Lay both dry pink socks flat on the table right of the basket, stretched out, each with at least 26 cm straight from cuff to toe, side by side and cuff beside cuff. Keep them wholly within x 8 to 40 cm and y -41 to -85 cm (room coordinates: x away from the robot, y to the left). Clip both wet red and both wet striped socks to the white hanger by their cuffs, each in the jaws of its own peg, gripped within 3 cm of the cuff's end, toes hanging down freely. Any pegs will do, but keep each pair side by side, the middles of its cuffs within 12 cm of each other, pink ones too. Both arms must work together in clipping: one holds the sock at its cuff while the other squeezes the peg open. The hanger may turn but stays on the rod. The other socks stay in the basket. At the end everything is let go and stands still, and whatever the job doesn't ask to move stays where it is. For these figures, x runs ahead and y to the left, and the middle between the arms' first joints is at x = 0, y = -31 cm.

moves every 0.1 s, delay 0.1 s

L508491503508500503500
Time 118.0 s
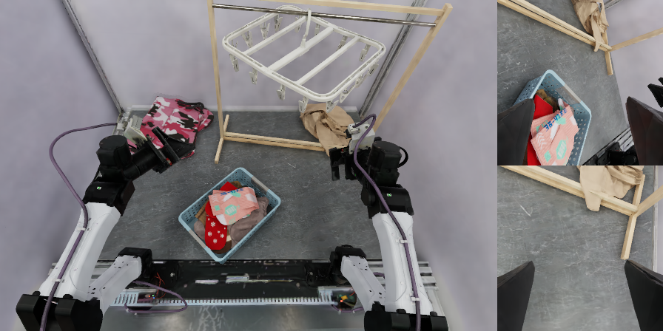C555 R581658367493543590596479517087 L461650367555522580559421481086

L516481506516500505500
L523472509523500508492
L522463513529498509492
L518457517533496510490
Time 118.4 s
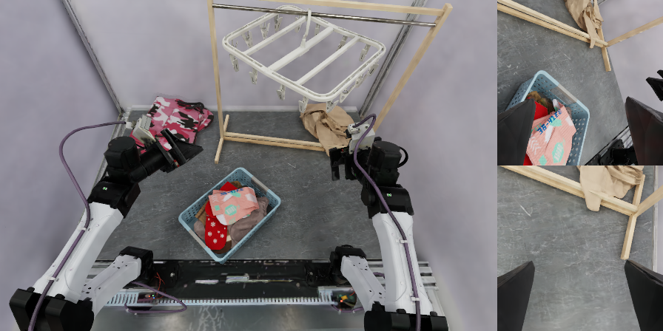C555 R581658367493543590596479517087 L468648366559518579560425472082

L516456519534494510495
L516456519535494510493
L517457519534494510500
L516456518534494509493
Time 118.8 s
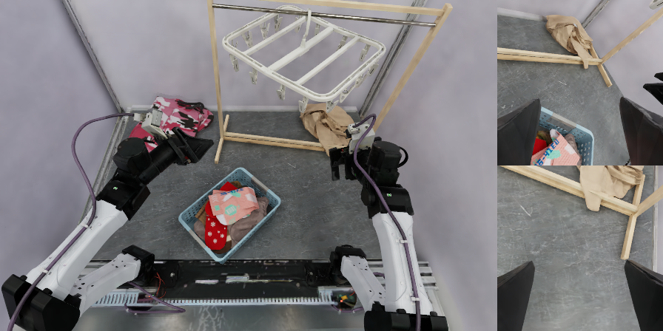C555 R581658367493543590596479517087 L478638369560498580565443450071

L516454517535494509495
L516450515536494508492
L517447513537494508495
L517442511538495507493
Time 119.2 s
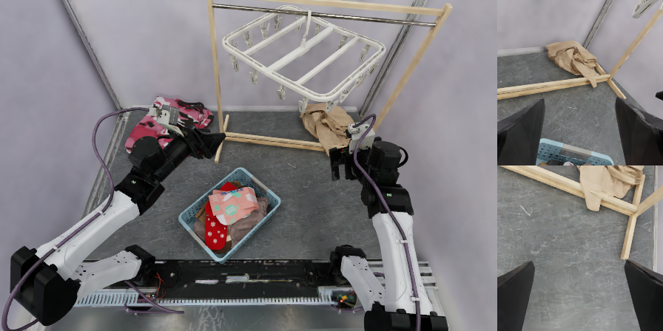C555 R581658367493543590596479517087 L486633373561484578569463438063

L517438510538495506500
L517434509539496505493
L518432507539496505495
L510443503531496502500
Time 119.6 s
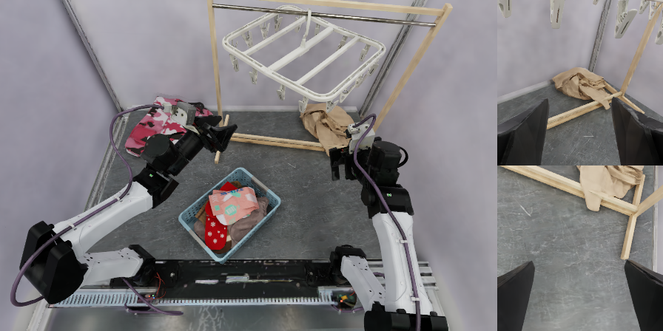C555 R581658367493543590596479517087 L494624377563468571571487431055

L503454498523497500500
L496464495515498498500
L495469495511498498500
L496474495509499498500
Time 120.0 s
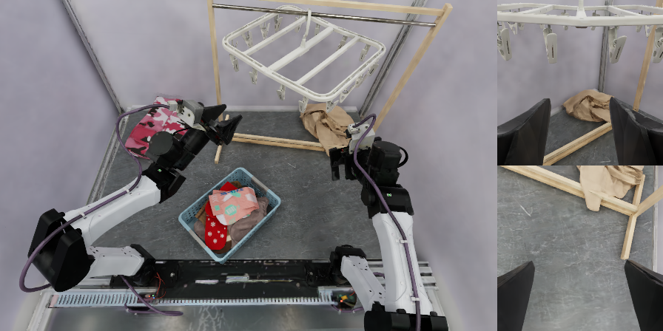C555 R581658367493543590596479517087 L496619378562460567572497431055

L497475496508499498500
L497478496507499498500
L498485497504499498500
L499494498
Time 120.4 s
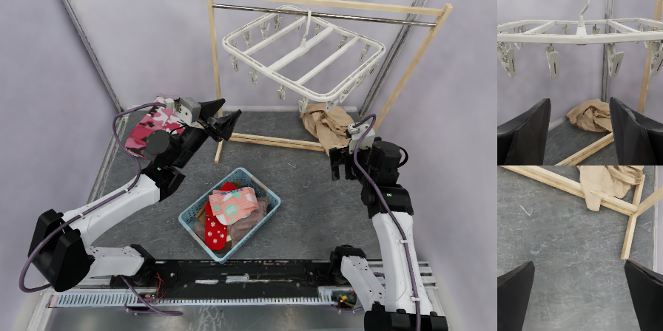C555 R581658367493543590596479517087 L495613377561454565573501432055

hold
hold
hold
hold
L499502501
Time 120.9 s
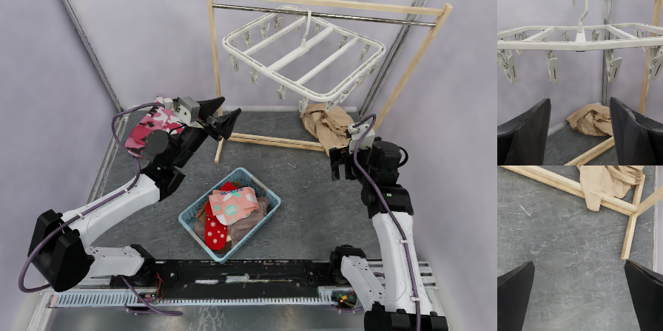C555 R581658367493543590596479517087 L495612377561454564573501432055

L499503501
L500503502
L500503502
L504503516499496500500
L509503530499492500500
L514503543499488500500
L516504549499485501500
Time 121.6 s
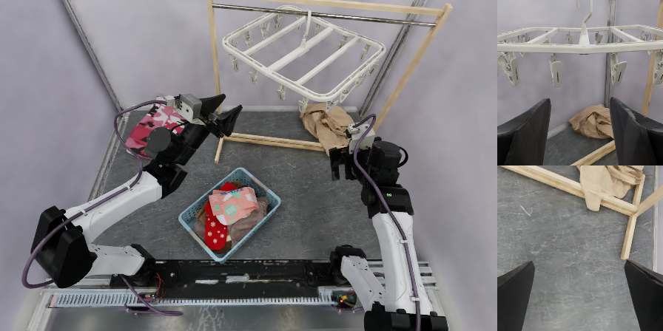C555 R581658367493543590596479517087 L498612382558454567576500435055

L513502549500484500500
L510497547502483500500
L508495544503485499500
L508496541502488499500
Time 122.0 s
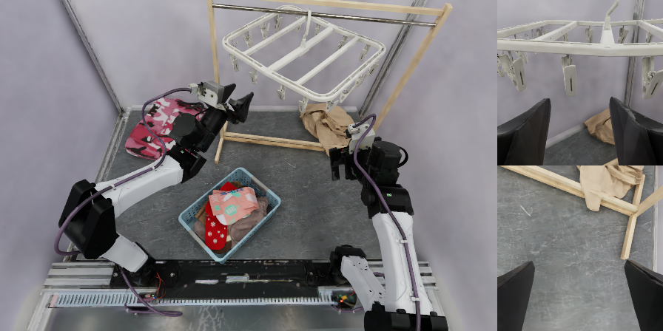C555 R581658367493543590596479517087 L504614397549456575584501446055

L509498536502492499500
L510498532502495500500
L511499531502497500500
L512501530
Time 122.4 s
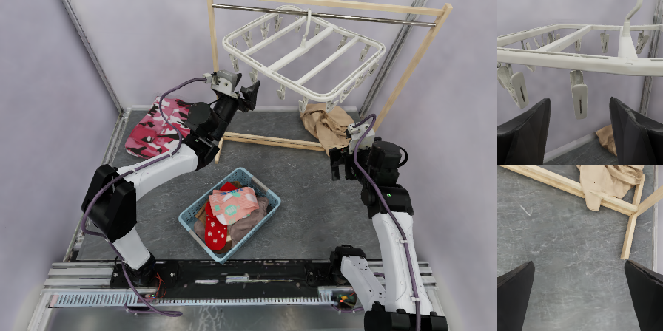C555 R581658367493543590596479517087 L508613406545455577587501450055

L508502523501498500460
L502505515500498501460
L498505509499498501471
L496503506
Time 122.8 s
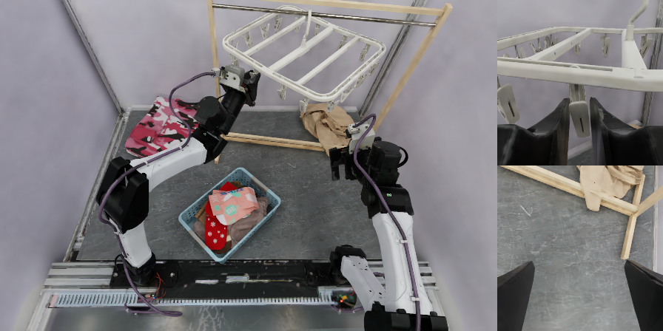C555 R581658367493543590596479517087 L511613410544454577587500451015

L497502506
L497503506
L498503505
L499504504500507501500
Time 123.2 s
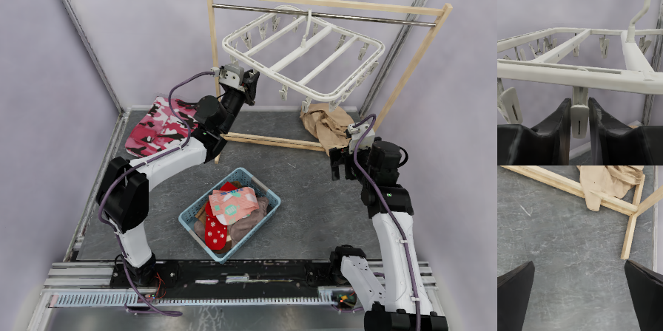C555 R581658367493543590596479517087 L511612411543454577587500451015

L501505503500515501500
L503505501499522501500
L506505497499527500500
L512506493498530500500
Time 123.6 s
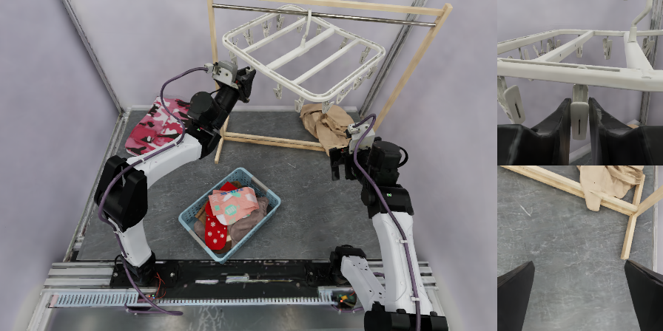C555 R581658367493543590596479517087 L507612414552453572582502443015

L516505490498533500500
L517504488498534499500
L515502487498534499500
L514500485499534499500
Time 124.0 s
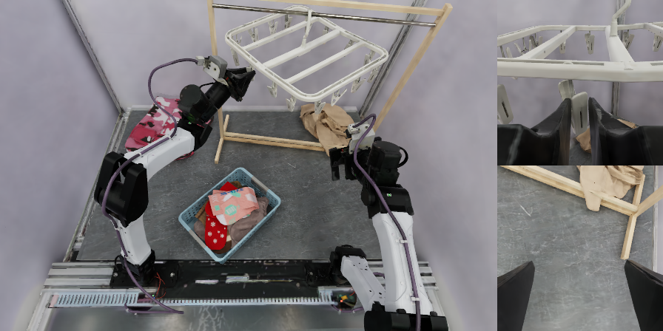C555 R581658367493543590596479517087 L509614414569455557565501424015

L513499484499534499500
L512499483500534499500
L511499482499534499500
L509500482499534499500
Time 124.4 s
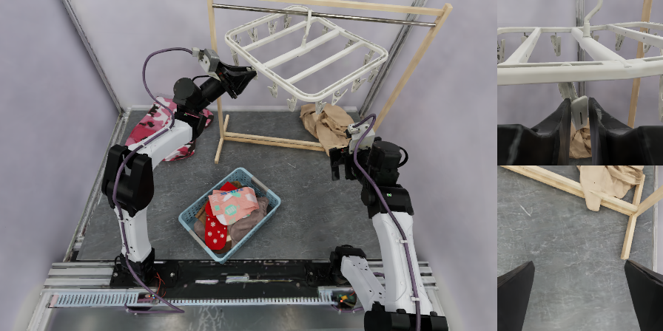C555 R581658367493543590596479517087 L510613414581454537542501409015

L508500482498533500500
L507501482498533500500
L506502482498532501500
L504503482497532501500
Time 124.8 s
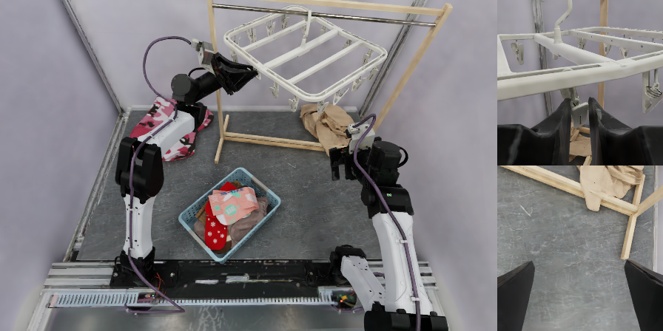C555 R581658367493543590596479517087 L511612412587452512515503401015

L503505483496532502500
L502506485495524503513
L502507488493516503513
L502508491491509503510
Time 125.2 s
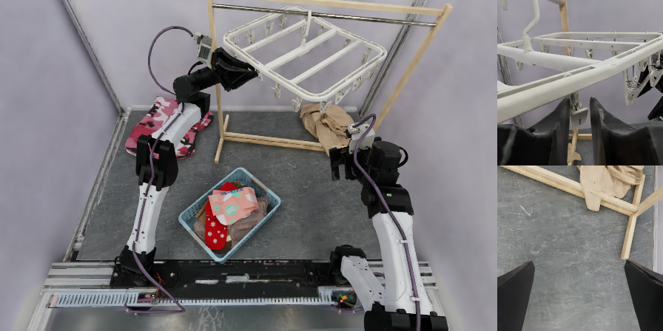C555 R581658367493543590596479517087 L512613410588453491493505400027

L501502492494505502500
L501501495495503501500
L501501497495503501500
L487502500494502501500
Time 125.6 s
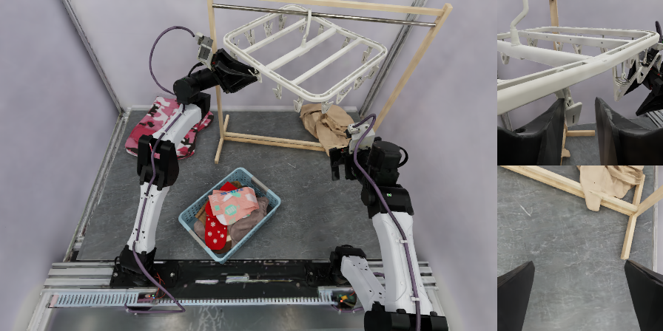C555 R581658367493543590596479517087 L512613408588453489490503401028

L474503501495501501500
L463504500496498501500
L457502498497495500500
L472496484500488500500
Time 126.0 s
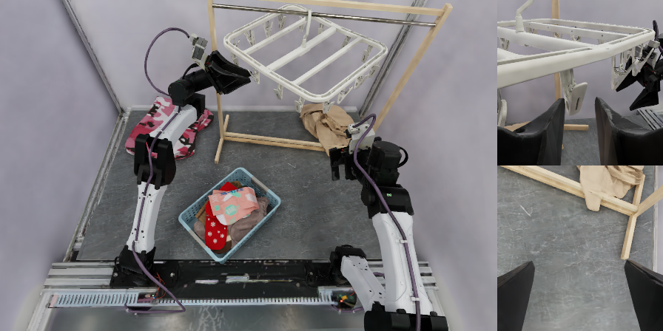C555 R581658367493543590596479517087 L503618412589455495491493401028

L491485468505483499500
L506478458509477499500
L513469458514473498500
L515476468513470498500
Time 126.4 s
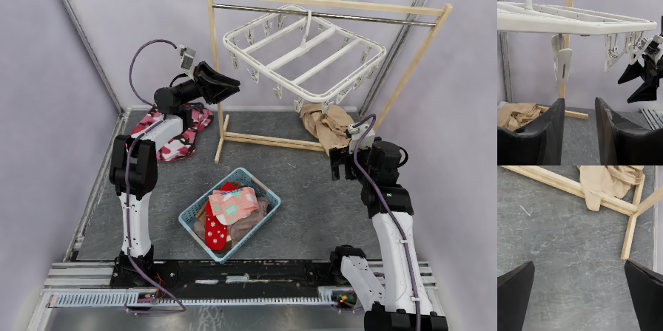C555 R581658367493543590596479517087 L500616399590457507504492400028

L513490482508467498500
L513502494504466499500
L513507498501465500500
L514506499501464501508
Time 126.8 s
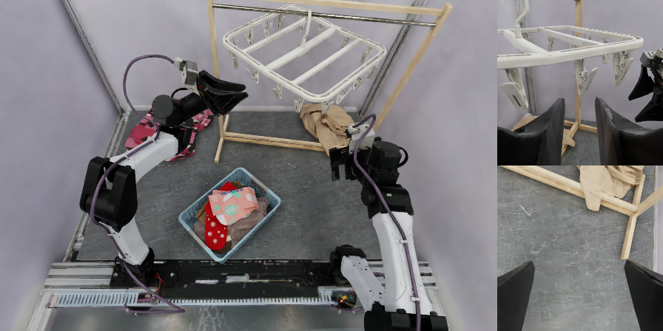C555 R581658367493543590596479517087 L506612388585454525527498404028

L513504498501463502508
L512502498502463502512
L511503500502463503507
L509506502501464503511
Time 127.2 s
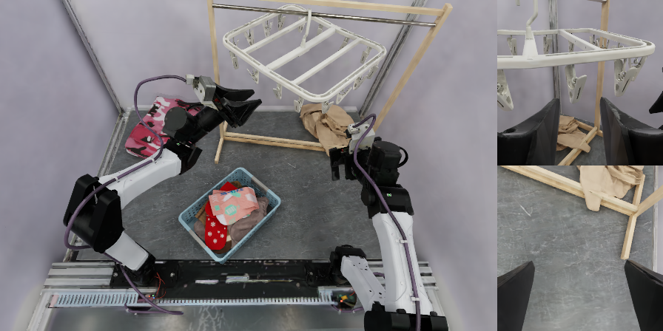C555 R581658367493543590596479517087 L513611382575452545551498414041

L506508504500467503507
L502508504500470503505
L495505506501477503500
L495504505501480503507
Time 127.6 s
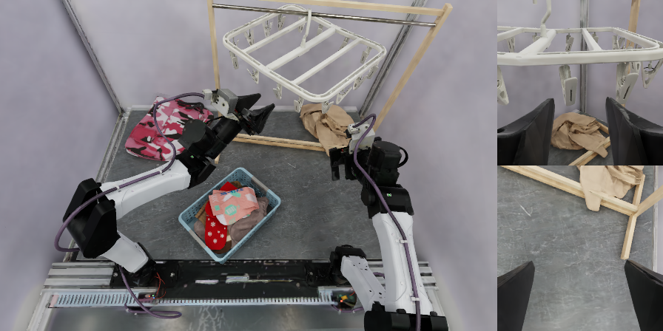C555 R581658367493543590596479517087 L518612380563454562569498428048

L496503503501483503507
L500503500501485503505
L505502497502487503500
L505501497502487503500
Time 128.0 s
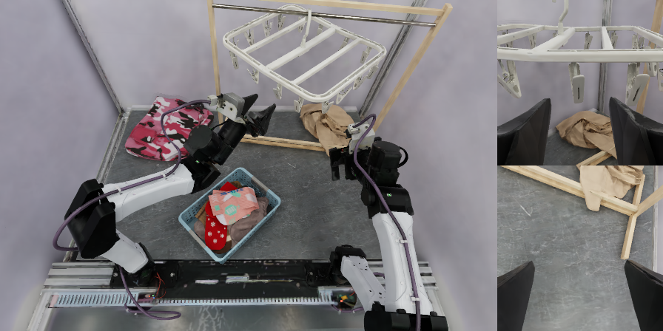C555 R581658367493543590596479517087 L518613380556455570577498437054

L505500499502487502500
L503497500503490501500
L500493501504492500500
L497489501505495500500
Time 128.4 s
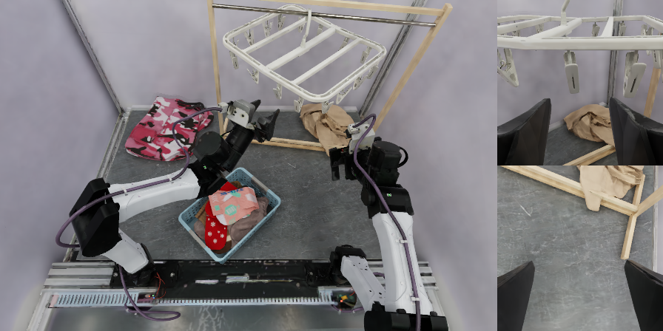C555 R581658367493543590596479517087 L520616380552458575582500443054

L498487500505496499500
L499487499505498499500
L500487499505498499500
L501489498504499499500
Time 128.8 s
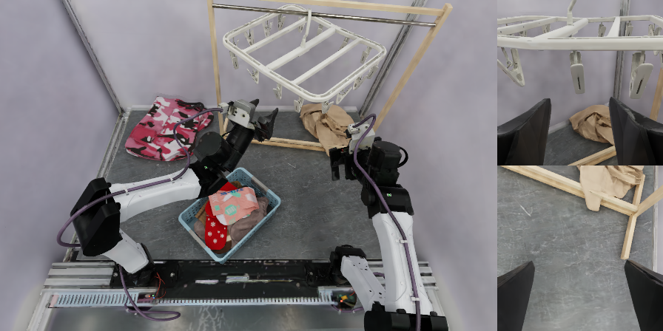C555 R581658367493543590596479517087 L519614380549456575584501445054

L501493498
L502498498
hold
hold
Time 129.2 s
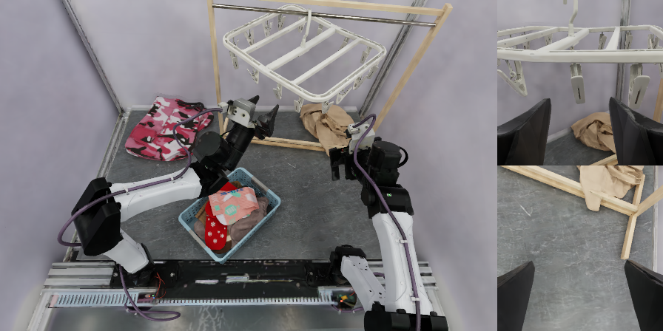C555 R581658367493543590596479517087 L519612380548454574584501446054

L501502501
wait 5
L503502513500504500500
L505503526500508500500
L510504532500508500500
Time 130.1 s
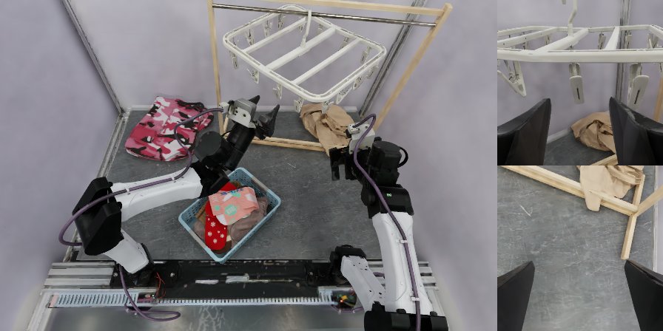C555 R581658367493543590596479517087 L520612382549453573583502445054

L513507533499507501500
L519506525498507501500
L522504521498506500500
L519502521499505500500
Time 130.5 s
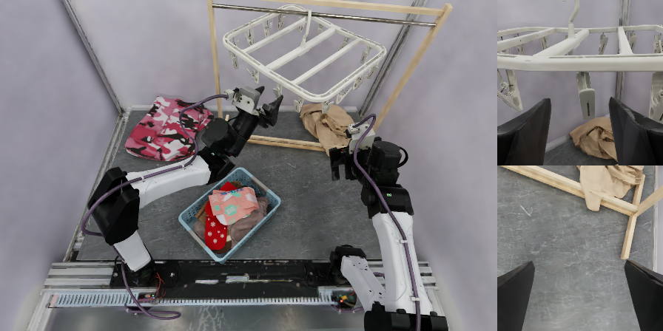C555 R581658367493543590596479517087 L525613391552453571581502442054

L516504524498503500500
L510506518498502501461
L505506511498502501461
L501505504498502501471
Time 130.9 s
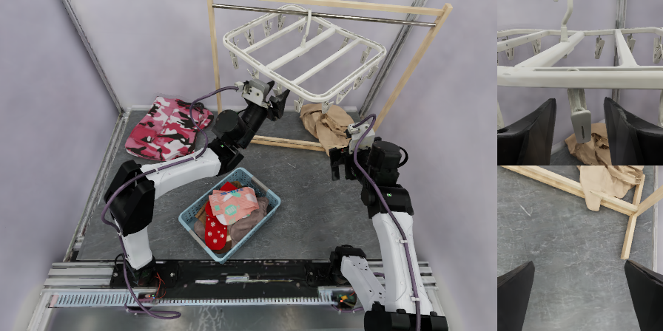C555 R581658367493543590596479517087 L529613397553454571581502441017

L499502502
L499502502
L498501502
L498501502
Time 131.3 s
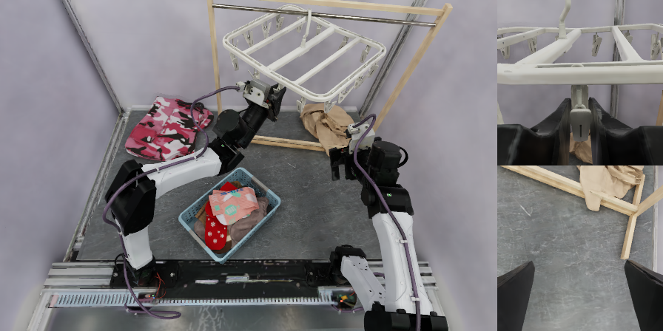C555 R581658367493543590596479517087 L529614397554454570580502440016

L499500501499508500500
L500499498500516500500
L501498496500523500500
L502498494500527499500
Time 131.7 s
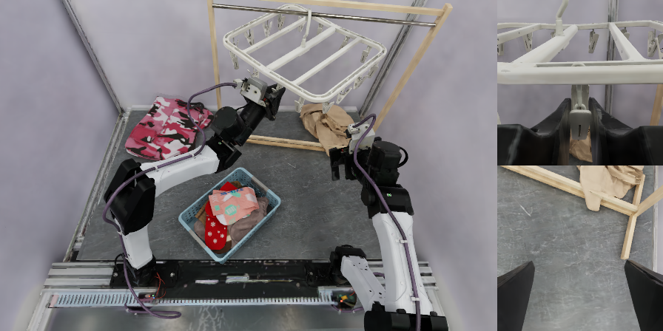C555 R581658367493543590596479517087 L529615399561455566574501433016

L505498490500530499500
L508497486500532499500
L510496485501533499500
L511498486501533499500
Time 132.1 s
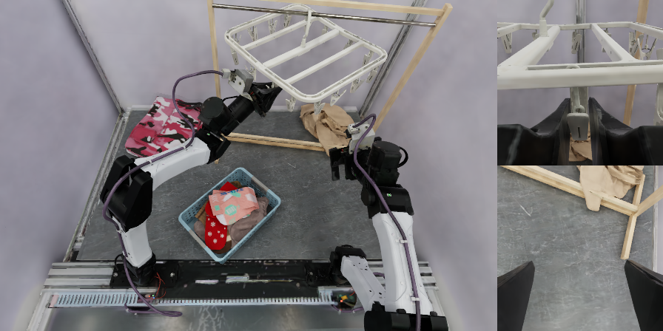C555 R581658367493543590596479517087 L528614398575455548554500416016

L510501486501533500500
L509502486501533500500
L507500485501532500500
L505499485501532499500
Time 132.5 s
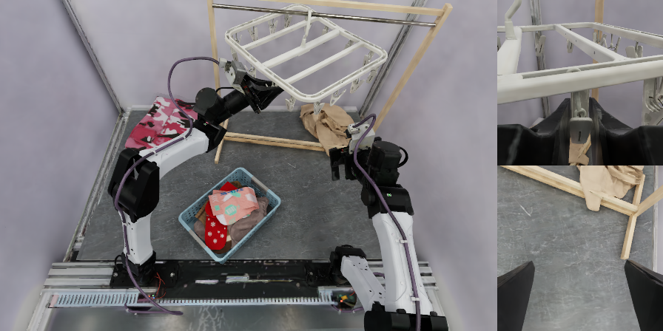C555 R581658367493543590596479517087 L529614398586455524527499404016

L504499485501532499500
L503500485501532499500
L502502486500531500500
L501503486499531501500
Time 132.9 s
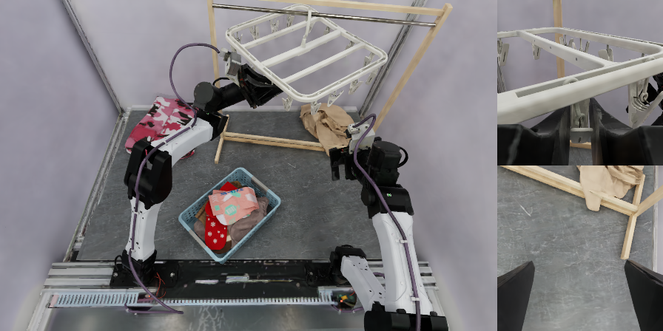C555 R581658367493543590596479517087 L530613396588453498498501400016

L501503488498522501513
L501503489497514501513
L500503491496507501510
L500498494497503500500
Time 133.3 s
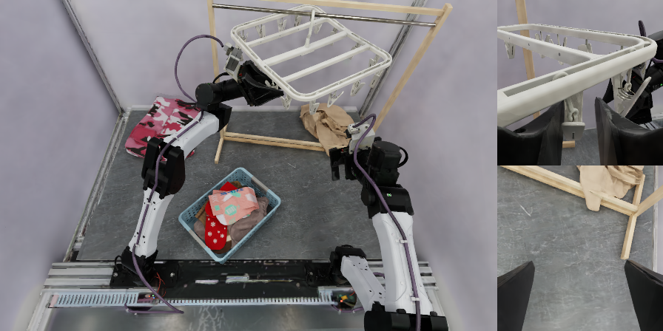C555 R581658367493543590596479517087 L530614394587455482480501402028

L501498497
L501498499
L487499502
L473501505
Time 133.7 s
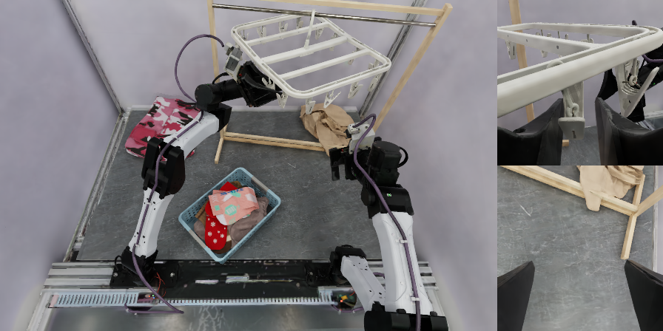C555 R581658367493543590596479517087 L530614393587455481478500402028

L462502504499496498500
L456504503499493499500
L470500488500487499500
L485487471504482499500
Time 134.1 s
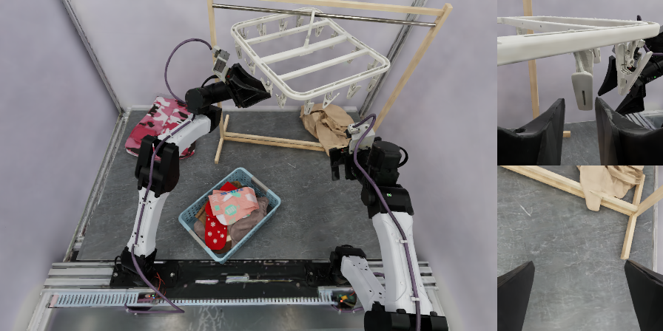C555 R581658367493543590596479517087 L518620398589456489484493402028

L497479460507476498500
L504474461510472497500
L508481471508469497500
L509496485504466498500
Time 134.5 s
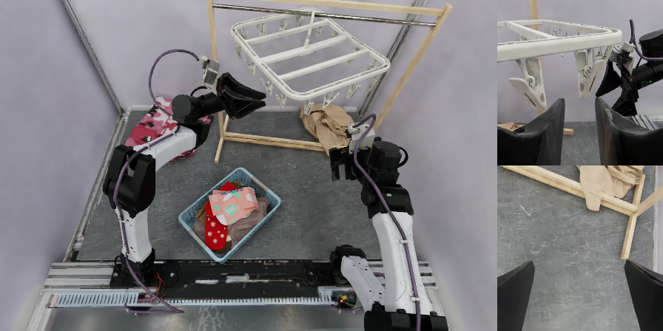C555 R581658367493543590596479517087 L517612380589454501501500400028

L511508496500464500506
L511513500498463501506
L512511501499463502511
L510509501499463502507
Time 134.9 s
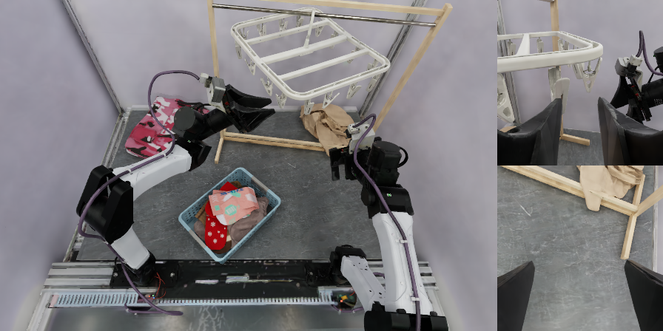C555 R581658367493543590596479517087 L522612373585452523526499403035

L504509507500470503505
L502511508500471504508
L501512508500473504508
L501511504500474504505
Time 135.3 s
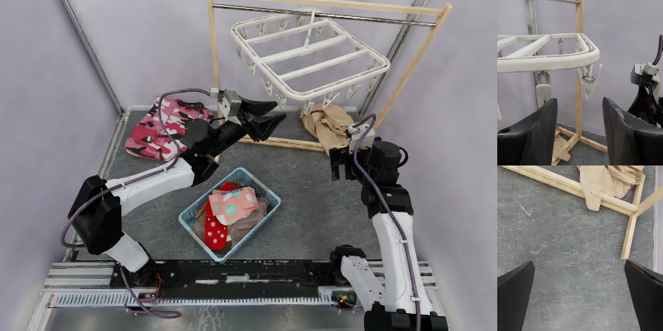C555 R581658367493543590596479517087 L526612373577453543548499412047

L501508500500481503500
L497505500501483503507
L495504501501484502507
L496503499502484502506
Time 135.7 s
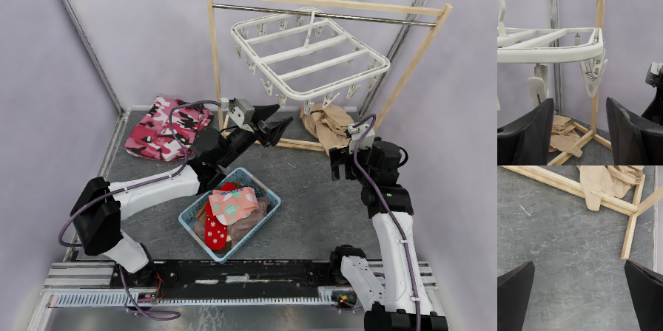C555 R581658367493543590596479517087 L528613372571454554560498420053

L500502495502486502500
L501502494502486503500
L499502498502487502500
L497501500502490502500
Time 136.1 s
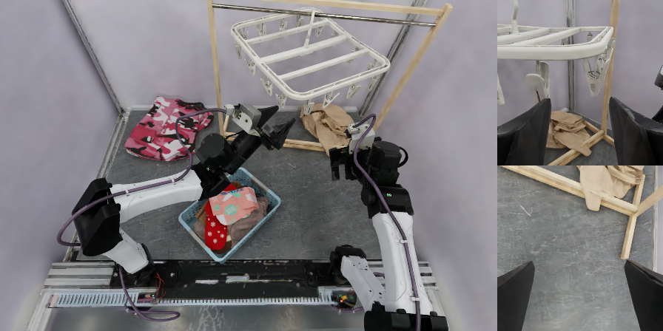C555 R581658367493543590596479517087 L530613369565455561567498426054

L496500502503493502500
L497500502503495502500
L499500501503497502500
L499500500503498501500
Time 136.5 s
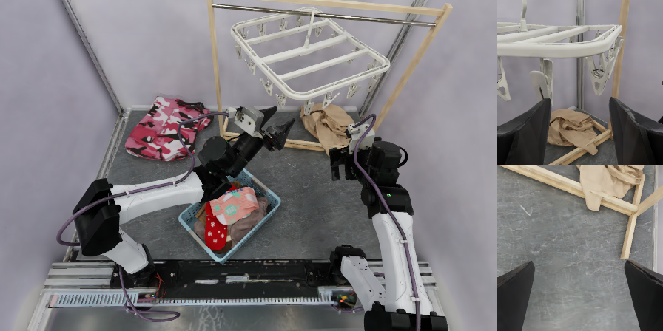C555 R581658367493543590596479517087 L529614370563455564571499430054

L500499499503499501500
hold
L502501499
L502503499
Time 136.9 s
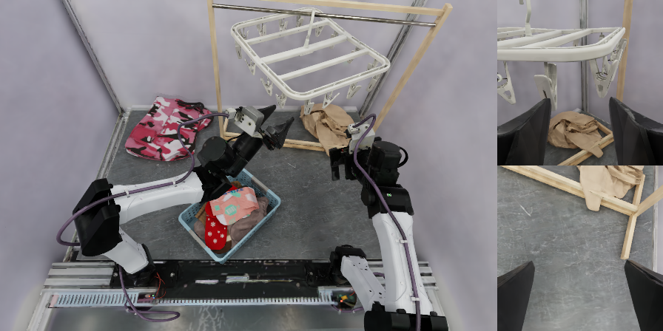C555 R581658367493543590596479517087 L528612370562454563572501431054

L502504499
L502504500
L501503500
L501504500
L501503500
L501503500
L501503500
L501503500
L501502500
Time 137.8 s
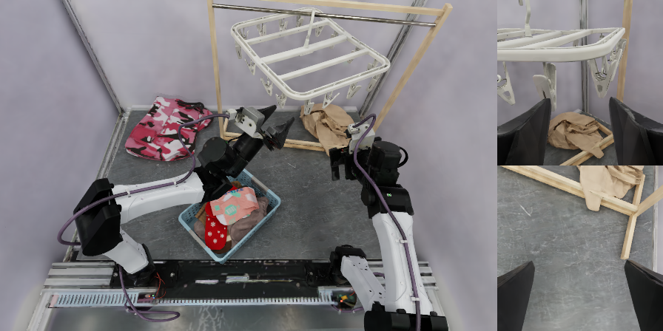C555 R581658367493543590596479517087 L529613370562454563572502431054

hold
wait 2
L493500508499507500500
L485499517499514500500
L479498524499521500500
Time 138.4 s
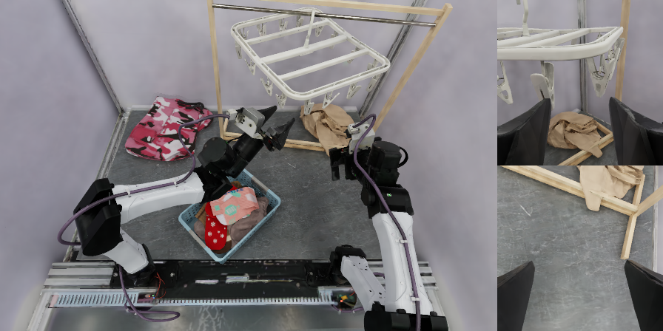C555 R581658367493543590596479517087 L529613371565454560569502428054

L473496527499524500500
L491494516499522499500
L510493506500520500500
L525491504500514499500
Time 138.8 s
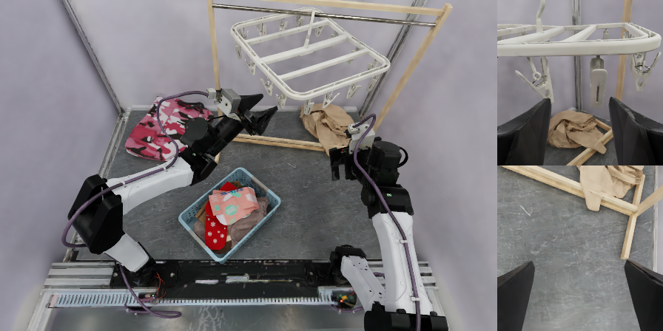C555 R581658367493543590596479517087 L521615383573456552558500419054

L528488505501510499500
L524486508501505498500
L523485509502503498500
L515485506501501498461
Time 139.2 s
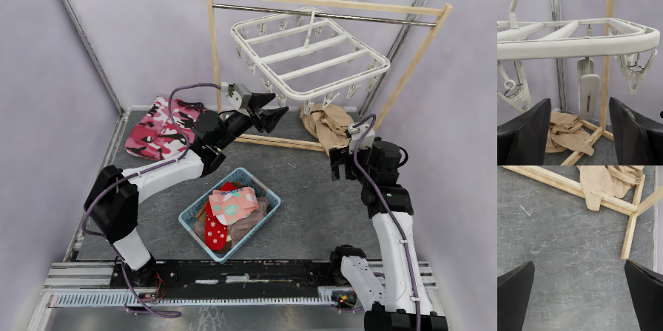C555 R581658367493543590596479517087 L530616385577456546552501414054

L507487503501501498461
L501487500501500498471
L498484499502500497500
L498484499502500497500
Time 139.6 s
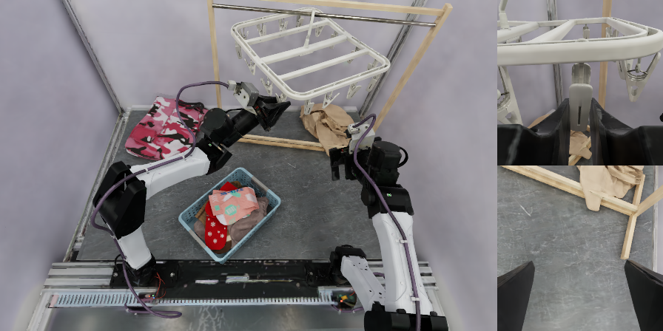C555 R581658367493543590596479517087 L533617386578457546551501414015

L498484499502500497500
L498485500
L509490497
L521496495
